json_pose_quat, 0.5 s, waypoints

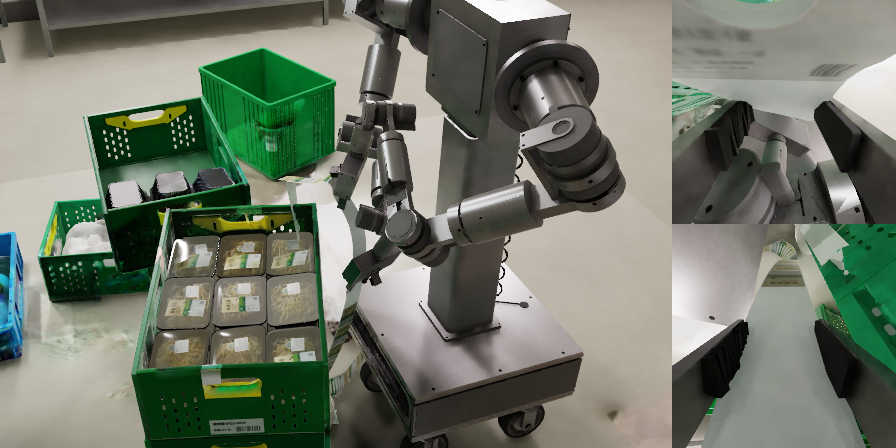R 222 -118 524, 20 -43 -88, 93 37 3, 47. L 273 -91 843, 8 -30 -95, -60 -78 19, 44. Camera 869 1471 1905, -28 -77 -56, -94 34 0
{"right": {"position": [0.222, -0.118, 0.524], "rotation": [0.211, 0.548, 0.800, -0.124], "gripper": 0.047}, "left": {"position": [0.273, -0.091, 0.843], "rotation": [0.131, 0.939, -0.307, 0.085], "gripper": 0.044}}

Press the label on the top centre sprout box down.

{"right": {"rotation": [0.209, 0.549, 0.800, -0.120], "gripper": 0.066}, "left": {"position": [0.273, -0.090, 0.843], "rotation": [0.130, 0.939, -0.308, 0.085], "gripper": 0.037}}
